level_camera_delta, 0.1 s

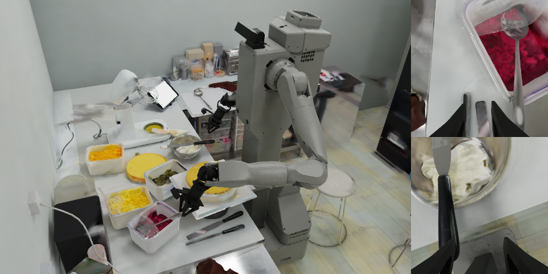R 23 1194 1820, -50 84 -19, 0 22 98, 48. L -97 1141 1098, -51 84 -19, -38 -2 92, 26. Camera 1321, 0 56 83, 100 0 0

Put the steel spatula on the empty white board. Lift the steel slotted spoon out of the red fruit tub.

R506494469496487500501 L461489520498500498499
